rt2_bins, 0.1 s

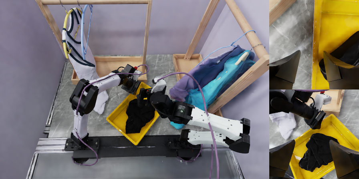R 204 -65 268, 86 36 -37, 29 -93 -23, 87. L 343 9 62, 25 -39 -89, -60 -78 18, 57. Camera -176 7 952, 52 -2 -86, -2 -100 1

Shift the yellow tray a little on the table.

0 128 128 128 128 128 128 0 129 126 126 128 128 128 90
